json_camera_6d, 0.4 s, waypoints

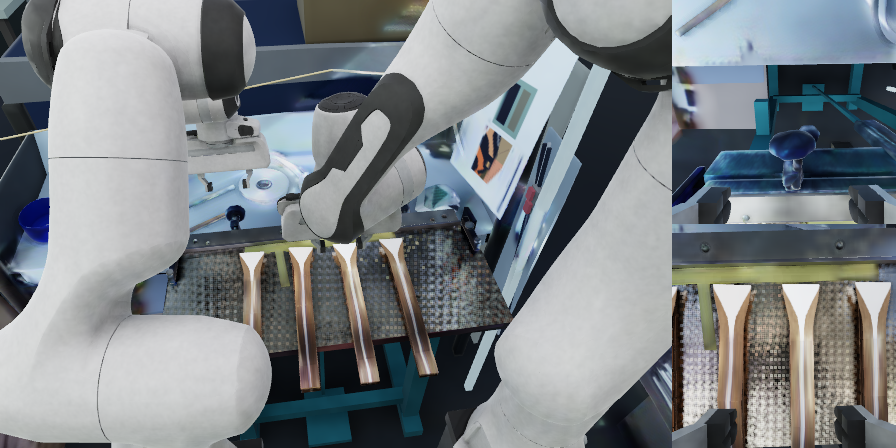R 9 36 826, 0 71 70, 99 -9 9, 57. L -241 -87 1035, 5 90 43, 99 -10 9, 67. Camera 744, 0 -72 -70
{"right": {"position": [0.009, 0.036, 0.826], "rotation": [-0.130, -0.695, 0.707, 0.992, -0.091, 0.093], "gripper": 0.057}, "left": {"position": [-0.241, -0.087, 1.035], "rotation": [-0.126, -0.425, 0.897, 0.991, -0.099, 0.092], "gripper": 0.067}}

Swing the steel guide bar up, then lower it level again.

{"right": {"position": [0.009, 0.036, 0.826], "rotation": [-0.121, -0.695, 0.709, 0.993, -0.087, 0.084], "gripper": 0.058}, "left": {"position": [-0.235, -0.090, 1.030], "rotation": [-0.129, -0.432, 0.892, 0.990, -0.099, 0.096], "gripper": 0.069}}
